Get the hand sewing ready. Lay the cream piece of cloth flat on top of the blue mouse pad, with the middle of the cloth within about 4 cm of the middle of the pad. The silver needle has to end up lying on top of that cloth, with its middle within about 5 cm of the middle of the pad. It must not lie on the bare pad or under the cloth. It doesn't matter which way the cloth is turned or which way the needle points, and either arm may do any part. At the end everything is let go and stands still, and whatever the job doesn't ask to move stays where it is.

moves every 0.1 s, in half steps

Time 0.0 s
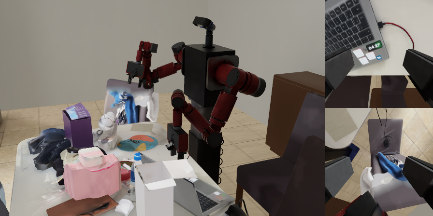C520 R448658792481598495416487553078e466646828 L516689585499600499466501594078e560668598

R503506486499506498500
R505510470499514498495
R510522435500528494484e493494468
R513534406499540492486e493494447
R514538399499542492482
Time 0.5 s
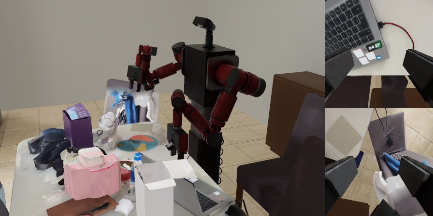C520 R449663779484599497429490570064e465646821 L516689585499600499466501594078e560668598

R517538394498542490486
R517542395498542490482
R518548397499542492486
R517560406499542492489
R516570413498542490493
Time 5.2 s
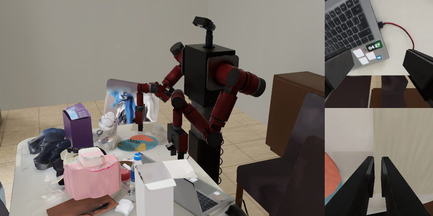C520 R463714724500600499505501600008e486661784 L516689585499600499466501594078e560668598

R500500500500500500493
R500500500500500500493
R500500500500500500493
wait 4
R500486496
R500474489
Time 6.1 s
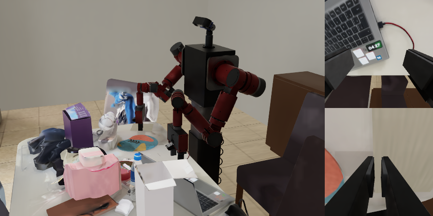C520 R463713723501600499505501600008e486660784 L516689585499600499466501594078e560668598

R499448470492500501493
R497424456486498502493
R497428436479498502493
R496442422475500502493
R496468413474500500493
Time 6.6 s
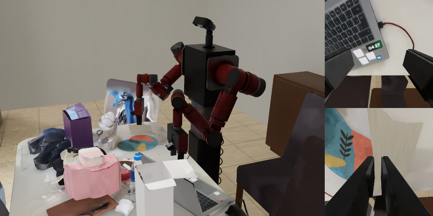C520 R462697708500598482505518598008e484654778 L516689585499600499466501594078e560668598

R498488406475500502493
R498500406477500501493
R498506406477498501493
R499516408475498502493
R499524409475500502493
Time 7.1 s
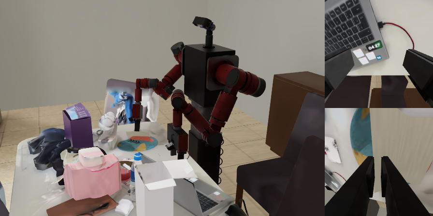C520 R461698684498592461504539592008e487652771 L516689585499600499466501594078e560668598

R499532420478500500493
R501536430480498499493
R502534447491498499493
R501530461
R501516471
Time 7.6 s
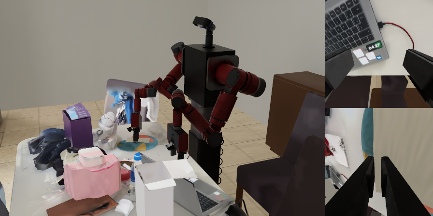C520 R460707667499586450503551586008e493647763 L516689585499600499466501594078e560668598

R501510482
R501504491
hold
hold
hold
hold
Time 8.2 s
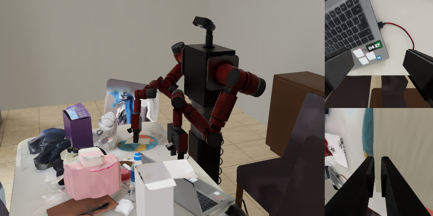C520 R460708665499586450503550586008e494645760 L516689585499600499466501594078e560668598

R500500500500500500517
R500498500500500500517
R501482508500500500509
R502468516
R505440539
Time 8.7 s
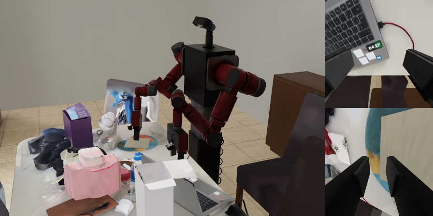C520 R461702668499587450503550587025e492647764 L516689585499600499466501594078e560668598

R510412561
R510422587509502501507
R512440601520502501507
R515460609523500499505
R517474614525500498500
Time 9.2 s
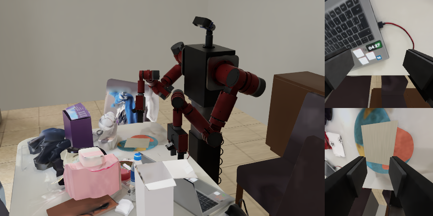C520 R465687691499592462503538592033e485652774 L516689585499600499466501594078e560668598

R519480618526500500500
R520480617526500500500
R519482613525500498500
R517484610523500499500
R512488577517502499500
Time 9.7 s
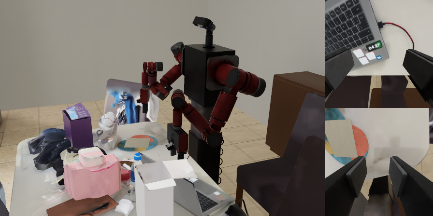C520 R471682722500599486503514599034e482655781 L516689585499600499466501594078e560668598

R508494544511502500500e509510501
R504496520e509508496
R503500503
hold
hold
L494502516500510500495
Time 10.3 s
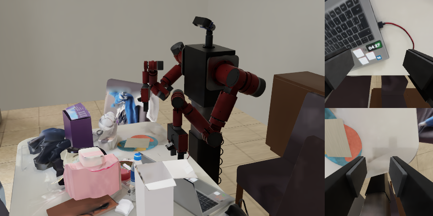C520 R472681728500600491504509599034e483656781 L516690586499600499468501595076e560668598

L489504531500522500495
L473510565500546500481
L459514595500566500482
L457516606502572499477
L459514606500574500481
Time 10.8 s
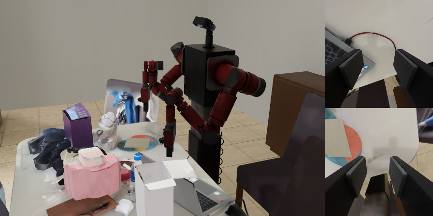C520 R472681728500600491504509599034e483656781 L507693607499600500520500598044e556667602

L459514604500574500479
L459518604499572498484
L458526602499572498494
L460534601500572500500
L468538580500562500500
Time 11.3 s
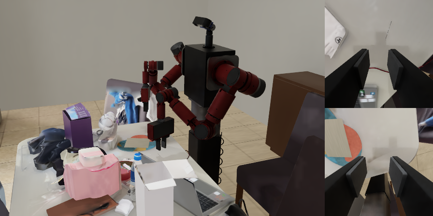C520 R472681728500600491504509599034e483656781 L496700633499600501577500564027e548663607

L475540565500552500500
L483530542500534500500
L490518524499520498500
L496508510500510500500
Le502504510
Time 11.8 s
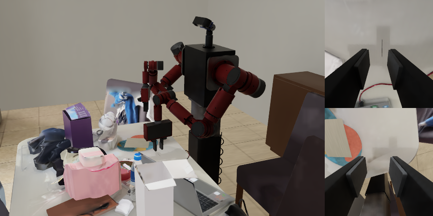C520 R472681728500600491504509599034e483656781 L493705641500600501590500544027e546661610

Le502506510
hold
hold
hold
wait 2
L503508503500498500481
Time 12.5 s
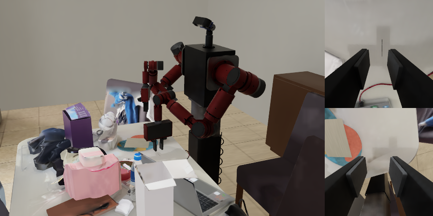C520 R472681728500600491504509599034e483656781 L493706642499600501590500544020e546662611

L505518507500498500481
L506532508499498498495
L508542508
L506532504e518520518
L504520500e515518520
